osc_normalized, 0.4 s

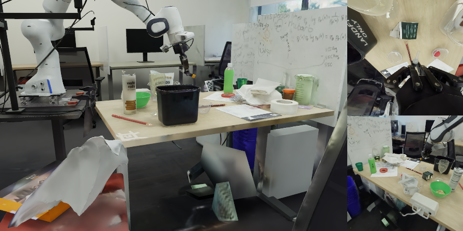R 736 -128 199, 30 2 -95, 5 100 4, 14. Camera 451 -1581 382, 14 95 -27, 99 -14 0

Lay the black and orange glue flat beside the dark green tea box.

[0.091, 0.215, -0.509, -0.017, -0.088, 0.122, 1.00]
